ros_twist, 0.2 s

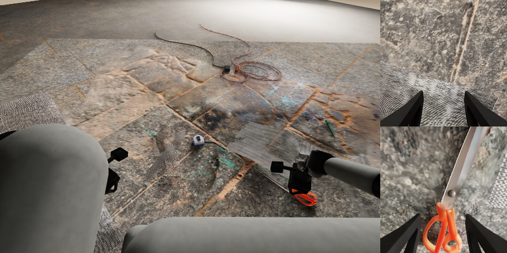R 415 -367 45, -2 -4 -100, 90 -44 0, 49. L 371 335 132, 7 -5 -100, -54 -84 0, 45. Base. Camera 62 62 755, 70 -1 -72, 0 -100 2

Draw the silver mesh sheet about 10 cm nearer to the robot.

right_twist: {linear: {x: 0.067, y: -0.002, z: 0.133}, angular: {x: -0.13, y: -0.18, z: -0.08}}
right_gripper: {position: 0.050}
left_twist: {linear: {x: 0.000, y: 0.000, z: 0.000}, angular: {x: 0.00, y: 0.00, z: 0.00}}
left_gripper: {position: 0.046}
cmd_vel: {linear: {x: 0.000, y: 0.000}, angular: {z: 0.00}}
